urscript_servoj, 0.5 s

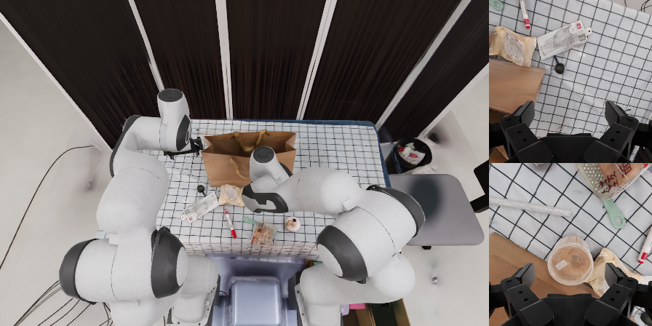R joints 11 -3 23 -150 -2 151 135, 378 -5 142, 7 0 -100, -58 82 -4, 85. L joints 0 -20 3 -138 6 117 121, 432 294 315, -1 8 -100, -25 96 8, 85. Camera -95 27 1182, 50 3 -86, 4 -100 -1
servoj([0.1940, -0.0470, 0.3965, -2.6156, -0.0369, 2.6378, 2.3602]) # right
rq_move(0) # right
servoj([0.0067, -0.3448, 0.0603, -2.4017, 0.1110, 2.0425, 2.1079]) # left
rq_move(0) # left

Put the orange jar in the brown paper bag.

servoj([0.1766, 0.0171, 0.3899, -2.6649, -0.1708, 2.7780, 2.4130]) # right
servoj([0.0579, -0.4581, 0.1787, -2.5938, 0.1087, 2.1513, 2.2641]) # left
rq_move(1) # left
